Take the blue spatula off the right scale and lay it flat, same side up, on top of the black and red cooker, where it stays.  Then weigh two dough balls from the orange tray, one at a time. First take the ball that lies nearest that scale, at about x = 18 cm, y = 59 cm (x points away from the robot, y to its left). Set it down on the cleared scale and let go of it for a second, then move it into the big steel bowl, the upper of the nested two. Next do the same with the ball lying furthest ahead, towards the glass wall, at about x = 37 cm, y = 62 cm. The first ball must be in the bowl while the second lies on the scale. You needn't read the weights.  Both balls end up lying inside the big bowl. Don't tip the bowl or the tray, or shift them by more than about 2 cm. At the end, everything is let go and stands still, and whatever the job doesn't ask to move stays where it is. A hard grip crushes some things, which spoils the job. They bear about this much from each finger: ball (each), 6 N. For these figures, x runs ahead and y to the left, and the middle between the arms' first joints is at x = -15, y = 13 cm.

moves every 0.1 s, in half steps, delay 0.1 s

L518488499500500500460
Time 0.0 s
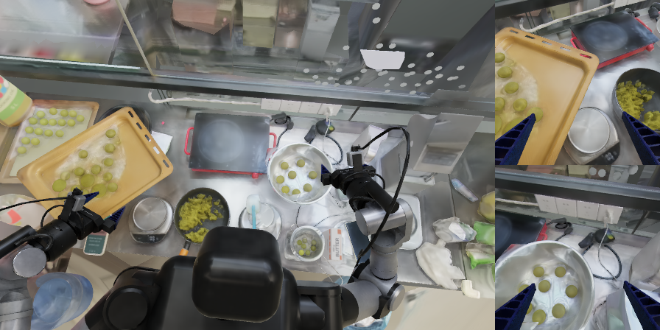C570 R573725333486560579598500518104e591725235 L389725302539558572588499453104e377683189

L536476498500500500460
L548466498500500500460
L552462498500500500470
L532478497500502502482
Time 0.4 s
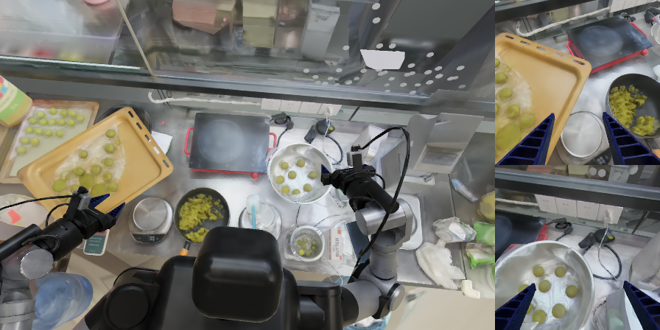C570 R573725333486560579598500518104e591725235 L397718302539558572588498453047e378681188

L512494497500502502493
hold
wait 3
L498500500500498498500e502504498
L498504502500496494500e500512500
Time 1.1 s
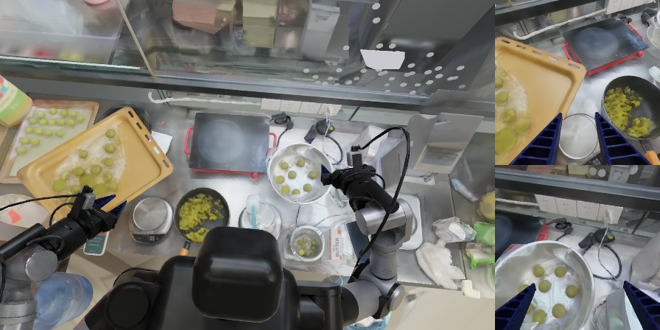C570 R573725333486560579598500518104e591725235 L399718301539558571588498453040e378680187

L498510502497494488500e498522500
L498516504495492482500e496532502
L500522506495488478500e496544504
L504528508493488472500e496556508
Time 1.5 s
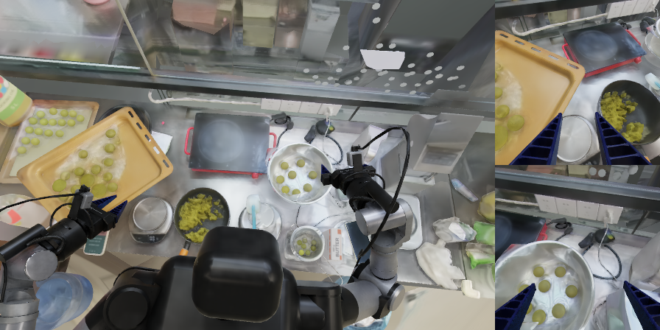C570 R573725333486560579598500518104e591725235 L398721302541555572590487459040e378686188

L512534509490488466500e497564514
L519540513488488461500e497572520
L531548517486488457500e499578526
L543552520482490455500e500584534
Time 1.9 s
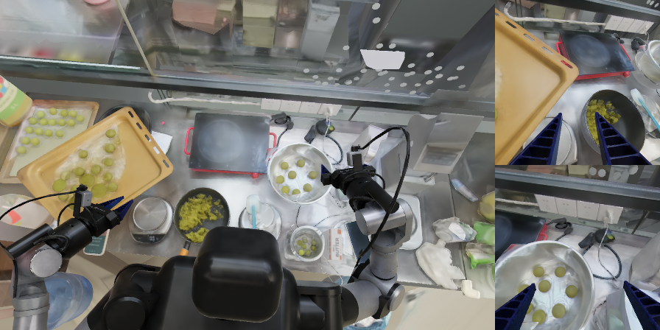C570 R573725333486560579598500518104e591725235 L402729304549550572586460469040e377700192

L561556523478496451500e502588546
L577558528476500449500e505590556
L597558529472502449500e511592566
L617556527468508451500e518590575
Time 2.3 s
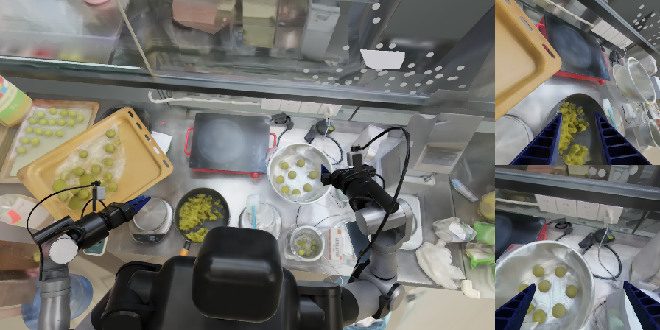C570 R573725333486560579598500518104e591725235 L417741309563543565567428482040e379717203

L637550524464516454500e522586587
L653544517460520458500e527580597
L667536508458526466500e533572603
L676530494459532472500e539562610
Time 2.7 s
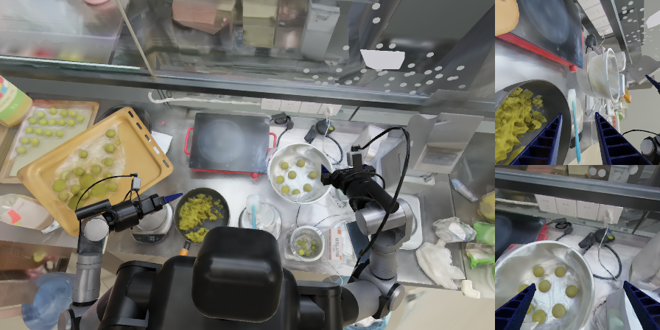C570 R573725333486560579598500518104e591725235 L447751313582537544541409500040e384733221

L681522480459536480500e547552616
L680520464459540490500e554540618
L674516450462542502500e558528621
L661518434465544512500e562514621
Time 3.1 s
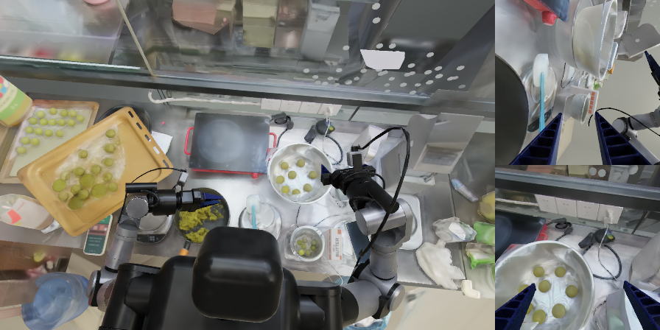C570 R573725333486560579598500518104e591725235 L483755306592539509537409518040e395742243

L643522423471544521500e566502617
L620532418476540533500e569490611
L596538417484536541500e571480603
L573544425492532544500e570472595
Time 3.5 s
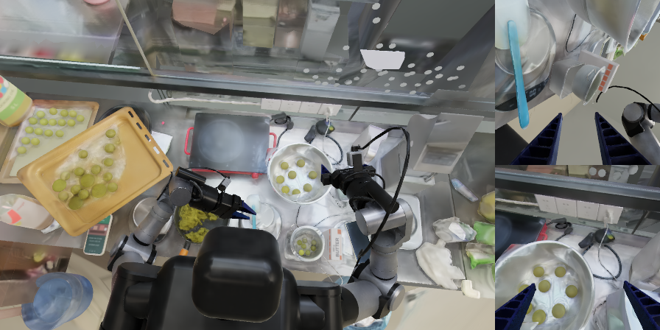C570 R573725333486560579598500518104e591725235 L508761290580556477560423522040e408741265

L549550434498528550500e570464589
L528556449506522552500e568456581
L510558465513518553500e565452569
L493558484518512553500e563450559
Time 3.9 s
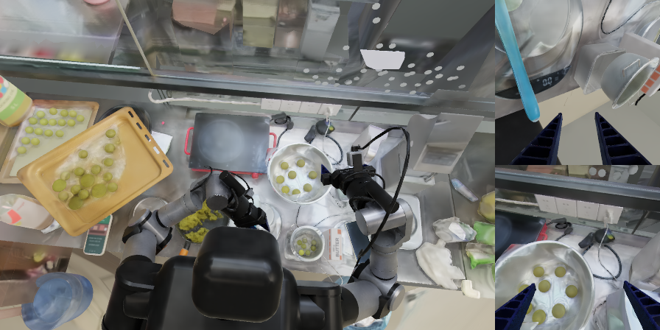C570 R573725333486560579598500518104e591725235 L514772279550580468586450510040e421733281

L484552503524508549500e558450551
L475546517528504545500e552452542
L471538529530500541500e548454534
L470530535530498535500e541456528
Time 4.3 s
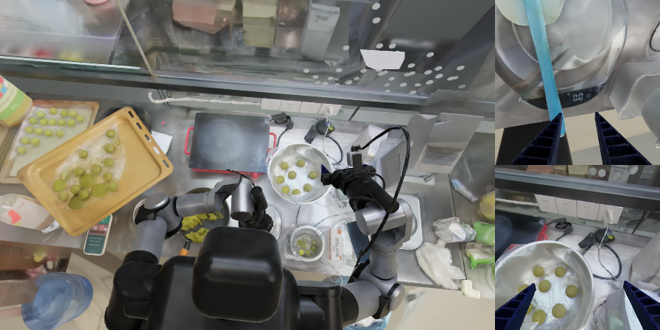C570 R573725333486560579598500518104e591725235 L510782282520597484598480502040e432724291

L472522539529498529500e535460522
L476516539527498525500e531466517
L480510535521498519500e527472513
L485506527517498513500e516480509
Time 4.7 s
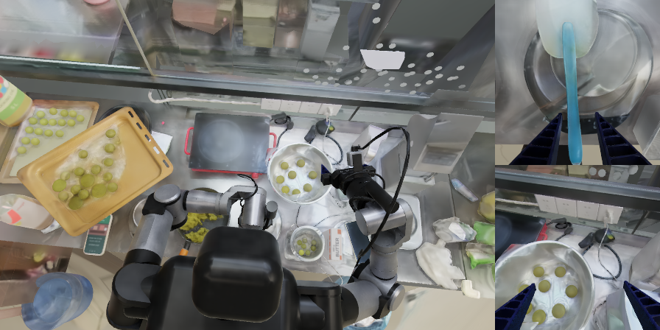C570 R573725333486560579598500518104e591725235 L505785289504600501600496502040e438718294

L491504518510498508500e510488506
L496502506e504496502
L496500504
L498500502
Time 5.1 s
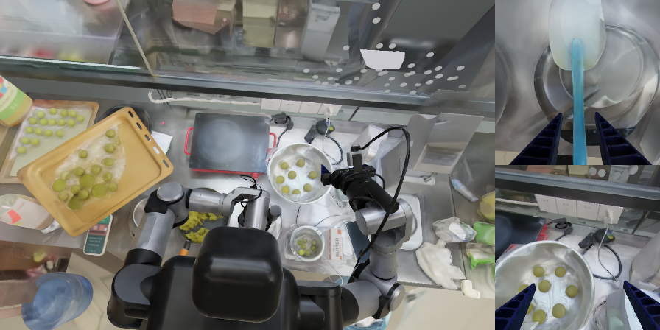C570 R573725333486560579598500518104e591725235 L504785291500600506600499502040e440715296

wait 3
L498502504
L498504506
L498504508e501474514
L500504508e503468516
L497504512
L496506506
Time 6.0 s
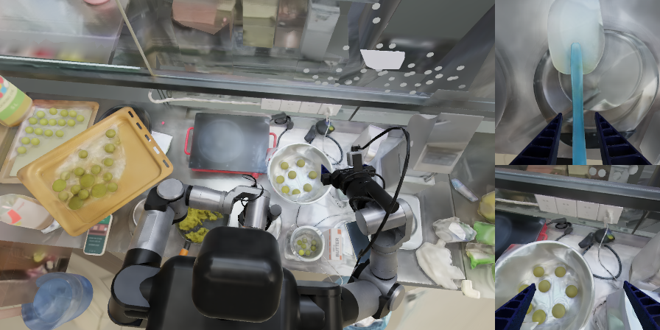C570 R573725333486560579598500518104e591725235 L505786292501600506600499502040e440712297

L498506506
L498506508e502480508
L498506508e502478510
L497504512
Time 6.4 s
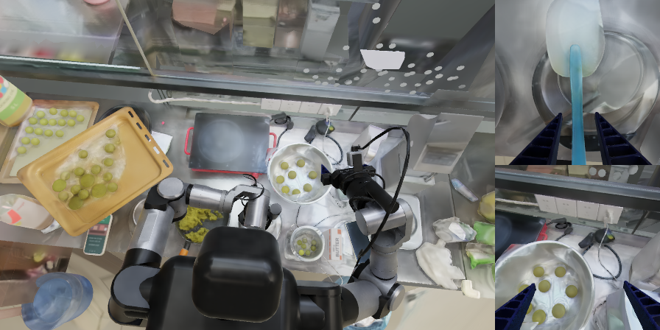C570 R573725333486560579598500518104e591725235 L505787293501600506600499502040e441710298

L498502506
L498504502
L498506500
L498508500
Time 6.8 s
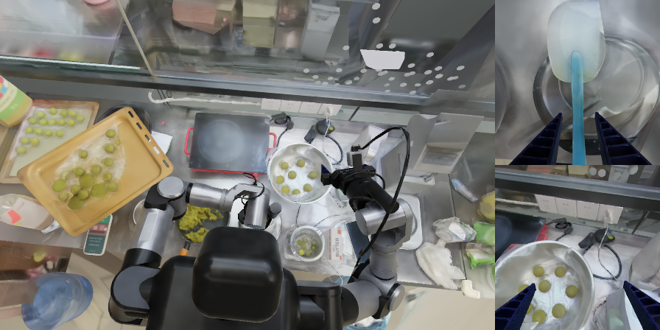C570 R573725333486560579598500518104e591725235 L505788294500600506600500502040e441709298

L498508500
L498510500e502492504
L500510500e502490504
L498506504
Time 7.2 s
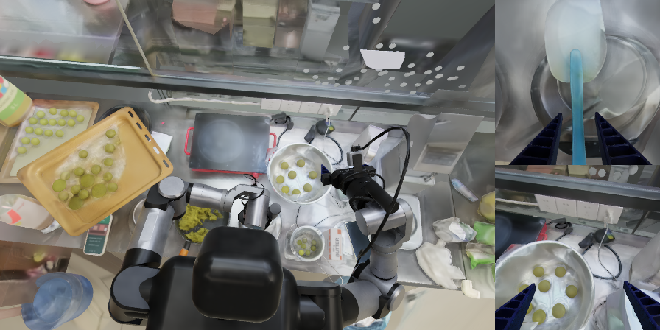C570 R573725333486560579598500518104e591725235 L505789294501600506600499502040e441709298

L496506502
L498508500
L498508500
L498508502
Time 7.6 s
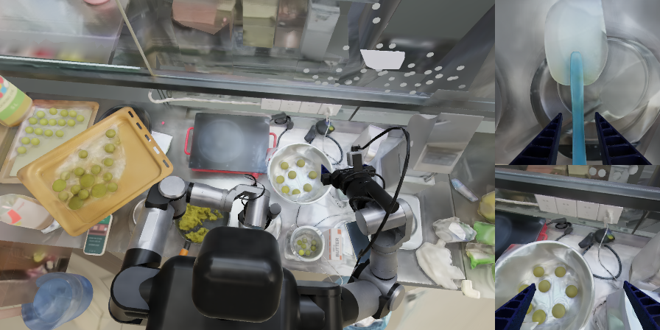C570 R573725333486560579598500518104e591725235 L505790294500600506600500502040e441708298

L500508500
L500510500
L500510498
L498510498
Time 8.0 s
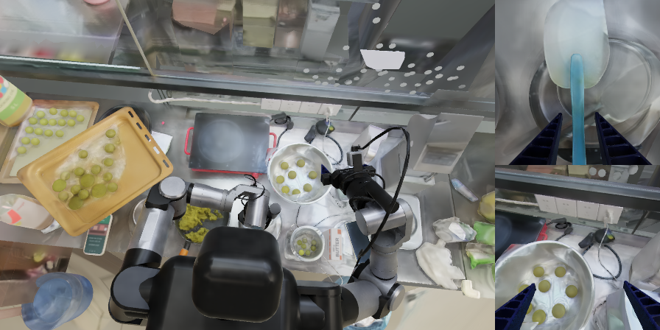C570 R573725333486560579598500518104e591725235 L505792294500600506600500503040e441709298

L500508498
L500508500
L500508500
L498508498
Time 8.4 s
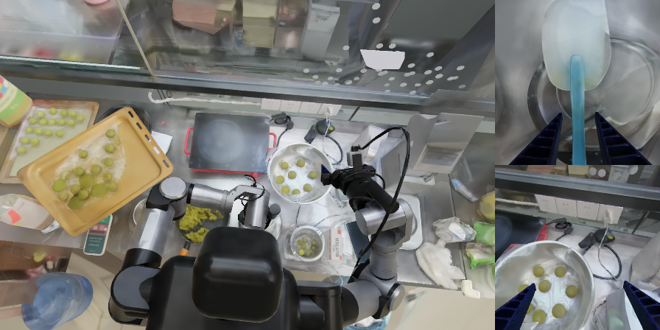C570 R573725333486560579598500518104e591725235 L505793294500600506600500503040e441709298

L498504498e502490504
L500500500
hold
hold
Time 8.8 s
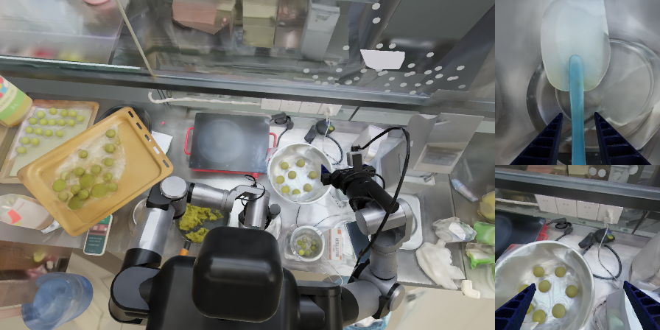C570 R573725333486560579598500518104e591725235 L505793294500600506600499502039e442708298

hold
R500500500500500500460 L500500500500500500460
R500500500500500500460 L500500500500500500460
R500500500500500500460 L500502500500500500475
